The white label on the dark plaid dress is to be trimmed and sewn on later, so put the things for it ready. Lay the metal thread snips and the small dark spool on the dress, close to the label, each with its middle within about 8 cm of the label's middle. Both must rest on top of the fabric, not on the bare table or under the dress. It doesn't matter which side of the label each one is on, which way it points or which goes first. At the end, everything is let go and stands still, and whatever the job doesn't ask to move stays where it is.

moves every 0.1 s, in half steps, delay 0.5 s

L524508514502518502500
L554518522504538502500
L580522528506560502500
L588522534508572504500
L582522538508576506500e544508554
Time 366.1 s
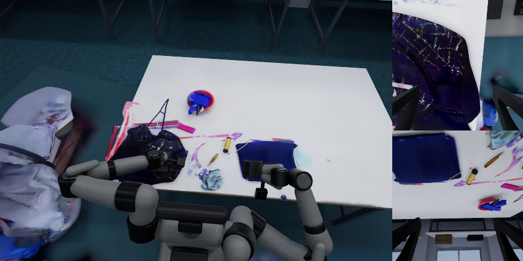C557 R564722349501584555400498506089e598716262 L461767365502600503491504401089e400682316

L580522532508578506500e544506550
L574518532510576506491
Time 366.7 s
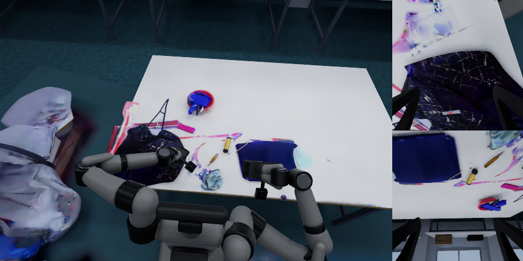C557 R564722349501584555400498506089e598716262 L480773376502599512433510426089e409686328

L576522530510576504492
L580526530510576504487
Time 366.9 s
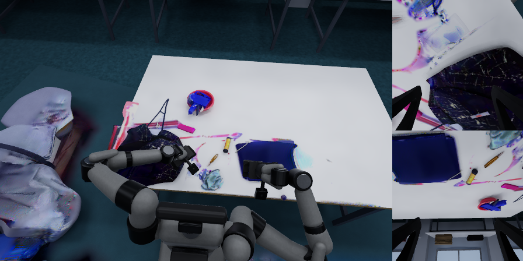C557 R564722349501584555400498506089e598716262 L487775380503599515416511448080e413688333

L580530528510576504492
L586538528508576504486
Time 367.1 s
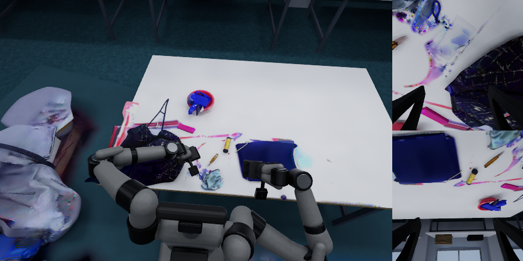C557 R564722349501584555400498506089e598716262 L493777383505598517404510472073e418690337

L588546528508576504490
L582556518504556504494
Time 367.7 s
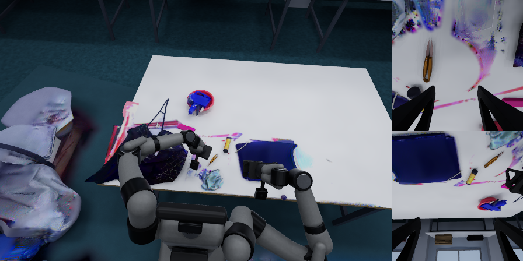C557 R564722349501584555400498506089e598716262 L514785397515596523414501551045e441697349

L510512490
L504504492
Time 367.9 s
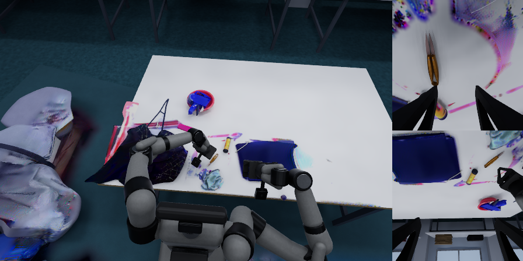C557 R564722349501584555400498506089e598716262 L520791400516596522421499562045e451701350

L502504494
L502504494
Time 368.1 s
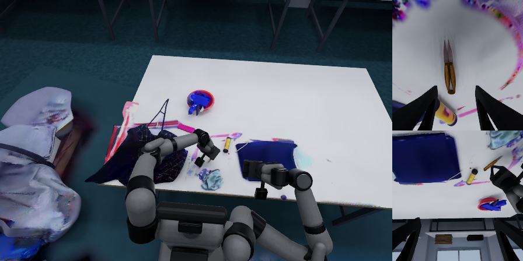C557 R564722349501584555400498506089e598716262 L525794401517596522423499564045e456704351

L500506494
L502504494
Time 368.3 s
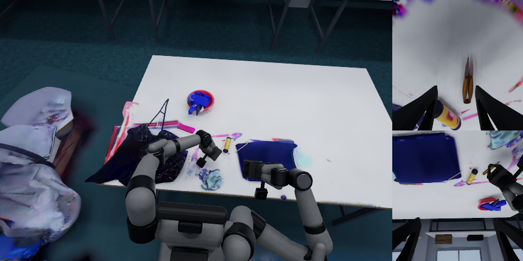C557 R564722349501584555400498506089e598716262 L525795401517596521423500564045e458705351

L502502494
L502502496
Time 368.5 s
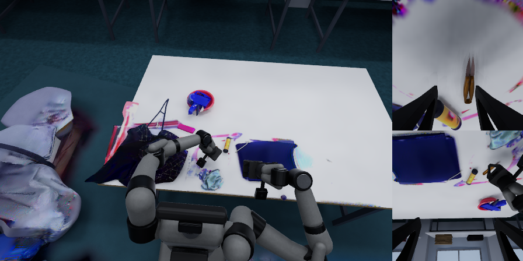C557 R564722349501584555400498506089e598716262 L525795401517596521423500564045e458705351

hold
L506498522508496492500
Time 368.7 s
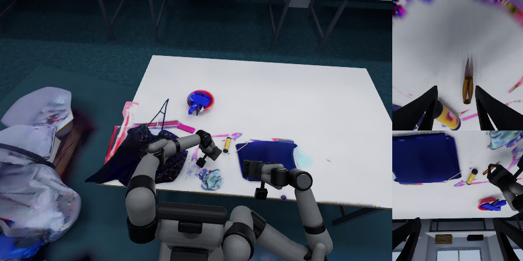C557 R564722349501584555400498506089e598716262 L525796401517596521423500564045e458705351

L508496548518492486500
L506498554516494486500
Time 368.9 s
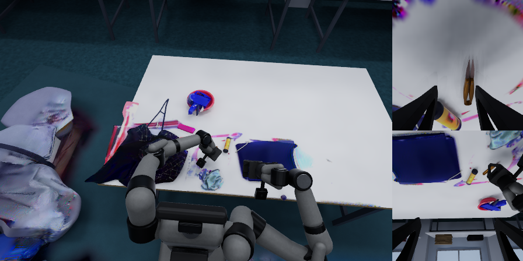C557 R564722349501584555400498506089e598716262 L525796400517596521423500564045e458705351

L500502544510496490500
L498502528506496496500
L502502508
L508498500
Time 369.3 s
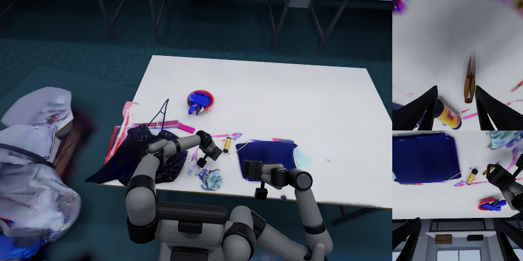C557 R564722349501584555400498506089e598716262 L528795404521594526422500563045e458706350

L504498502
hold
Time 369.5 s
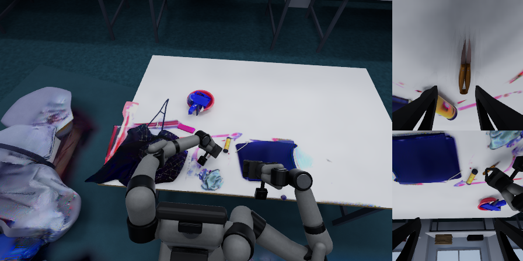C557 R564722349501584555400498506089e598716262 L526796409524592530421500562045e458706350

hold
hold
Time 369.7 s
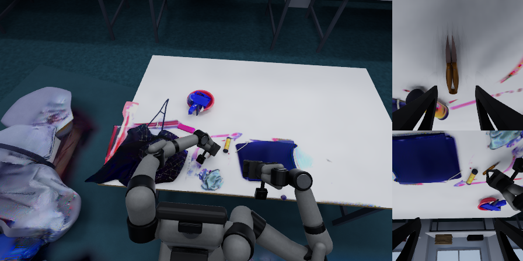C557 R564722349501584555400498506089e598716262 L526796410524592531421500561045e458707350

hold
hold
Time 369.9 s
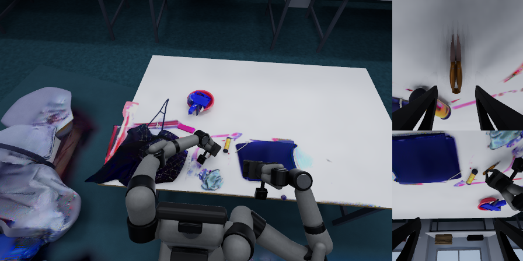C557 R564722349501584555400498506089e598716262 L527796409524592531421500561045e458707350

L502502502
L506506504
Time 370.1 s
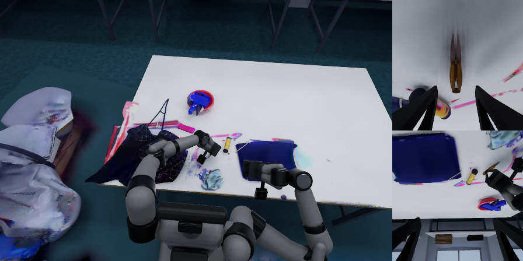C557 R564722349501584555400498506089e598716262 L527796410524592531421500561045e458707350

L506506506
L508506504
L508506504
L506506502
L506508500
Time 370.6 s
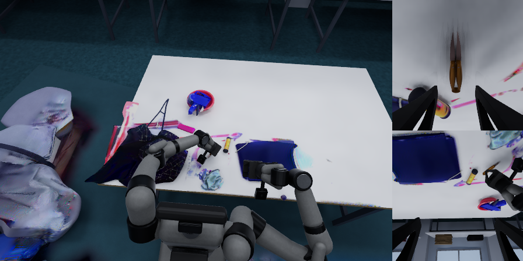C557 R564722349501584555400498506089e598716262 L527796410524592531421499561045e459707350

L506508502
L506510500
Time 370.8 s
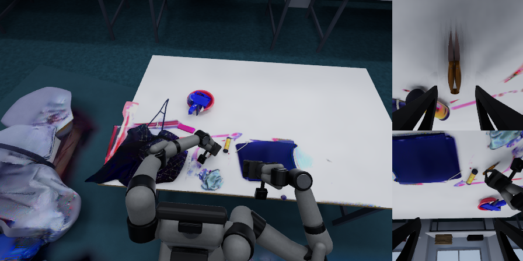C557 R564722349501584555400498506089e598716262 L527797411524592531421500561045e460707350

L504510500
L504510498
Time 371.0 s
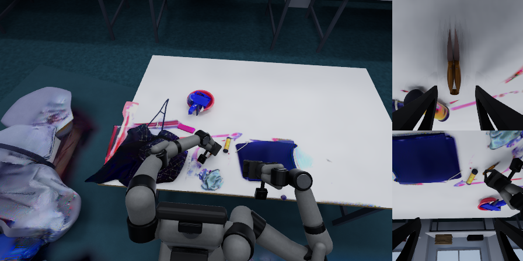C557 R564722349501584555400498506089e598716262 L528798411524592531421500561045e461708350

L502508500
L502508500
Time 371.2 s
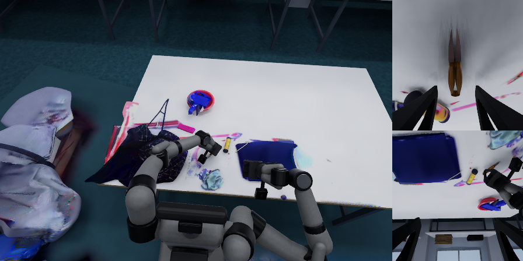C557 R564722349501584555400498506089e598716262 L528799411524592531421500561045e462708350

L502508500
L502512498
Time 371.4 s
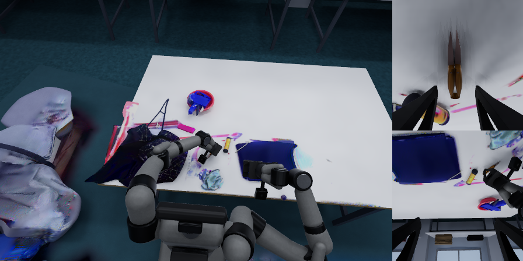C557 R564722349501584555400498506089e598716262 L528800411524592531421500561045e463709350

L500500500
L500500500
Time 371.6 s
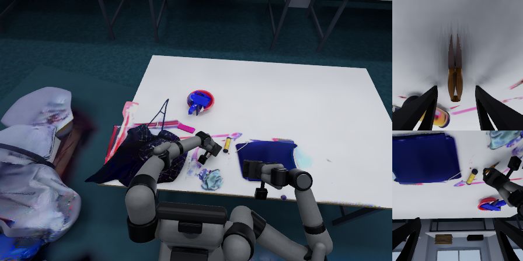C557 R564722349501584555400498506089e598716262 L528801411524592531421500561045e463709350

hold
hold
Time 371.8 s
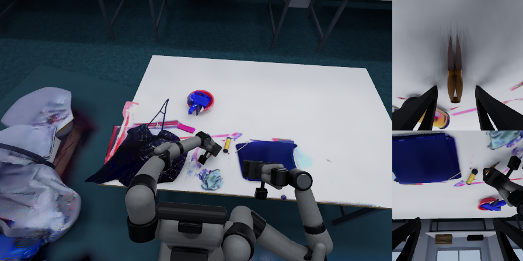C557 R564722349501584555400498506089e598716262 L528801412524592531421500561045e464709350

L500498498500500500488
L500494498500500500488
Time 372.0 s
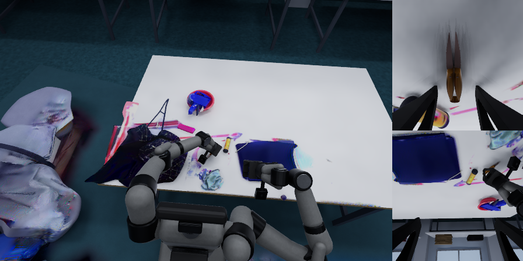C557 R564722349501584555400498506089e598716262 L528801412524592532421500561045e464709350

L498494500500500500469
L498498500500500500476
L494502500500500502488
L496502500500500502493
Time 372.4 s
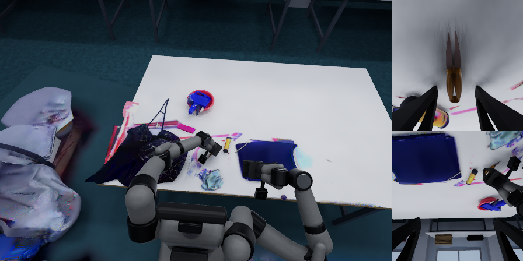C557 R564722349501584555400498506089e598716262 L528801412524592532421500561039e464709350

L496500500500500502493
L498500500500500500493
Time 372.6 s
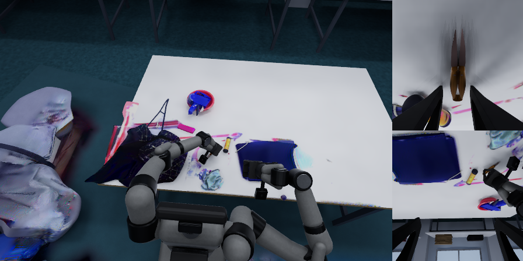C557 R564722349501584555400498506089e598716262 L530800412525592531421501561020e464709350

L498488500
L496476500
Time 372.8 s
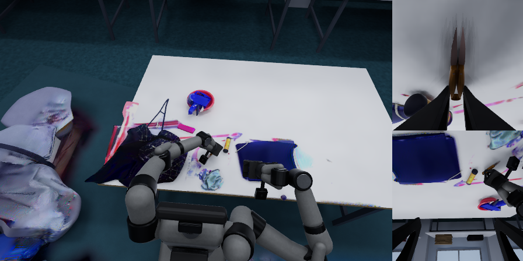C557 R564722349501584555400498506089e598716262 L530800412525592531421501561016e464709350

L498454502
L500434506
L502454506
L498482506
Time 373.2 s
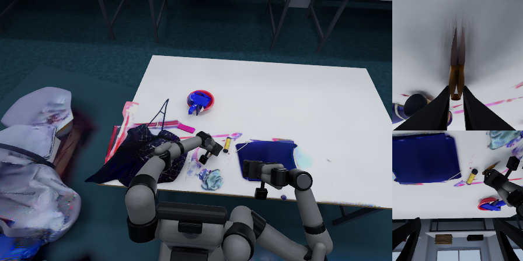C557 R564722349501584555400498506089e598716262 L529800411525592531421501561016e463709350

L500496502
hold
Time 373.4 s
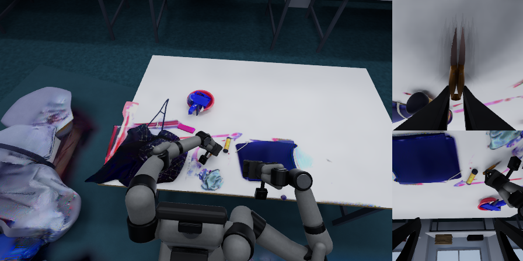C557 R564722349501584555400498506089e598716262 L529797411525592530421502561016e461707350

hold
hold
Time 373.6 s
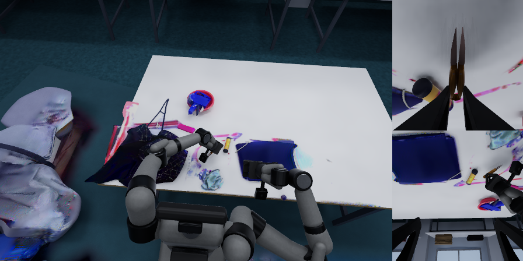C557 R564722349501584555400498506089e598716262 L530790412526591531421501562016e460705351

L474486498500496500490
L446474496500494500490
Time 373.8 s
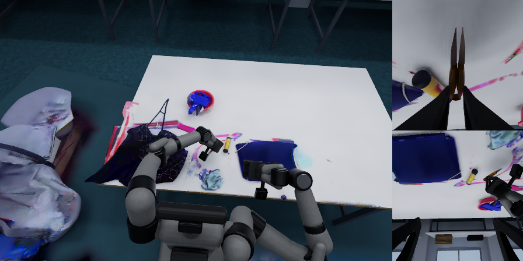C557 R564722349501584555400498506089e598716262 L529790412525591532421500561016e460704351

L398470500500484502490
L372462510502472502490
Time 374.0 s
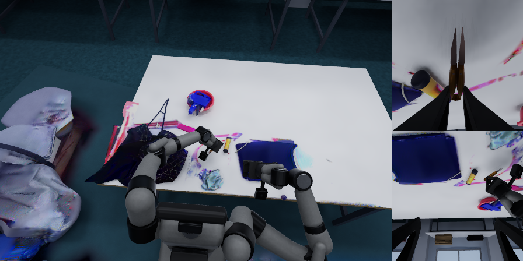C557 R564722349501584555400498506089e598716262 L529790412525591532421500561016e459704351

L356468506502466502490
L352474502502462502490
L352484500502460502490
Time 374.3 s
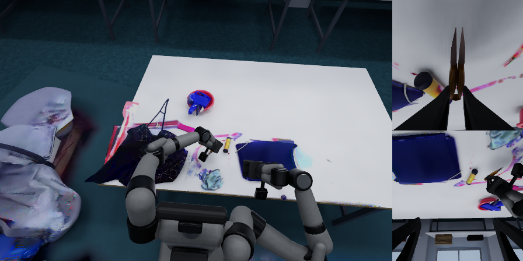C557 R564722349501584555400498506089e598716262 L526789409525592530420502561016e454703351

L352488500502460502490
L352494498502460502490
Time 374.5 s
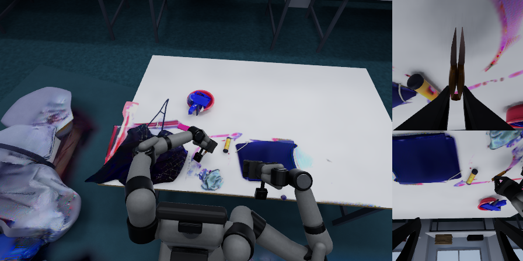C557 R564722349501584555400498506089e598716262 L514785409522592532415502553016e444699349

L354494496502460500490
L354498496502462500490
